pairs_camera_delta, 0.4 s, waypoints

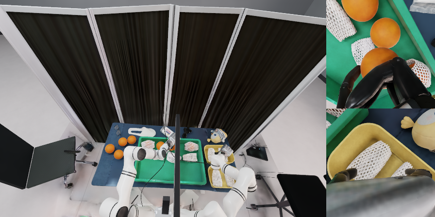R 471 360 1194, -33 30 90, 77 -47 44, 82, tips -16 78 136, -22 147 140, -26 81 85, -45 81 83, -54 83 61. L 94 304 1192, 12 74 66, 64 -56 52, 74, tips 15 80 133, 28 142 140, 27 81 82, 47 80 82, 56 81 61. Camera 1229, 2 -67 -75

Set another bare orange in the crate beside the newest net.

R: position x=-28 y=+14 z=+16 rotation rx=-4.7 ry=+12.3 rz=+9.6 grip=+6 thumb thumb_x=+0 thumb_y=+0 thumb_z=+0 index index_x=+0 index_y=+0 index_z=+0 | L: position x=+42 y=+18 z=+26 rotation rx=+0.3 ry=+1.4 rz=+2.0 grip=-24 thumb thumb_x=+0 thumb_y=+0 thumb_z=+0 index index_x=+0 index_y=+0 index_z=+0
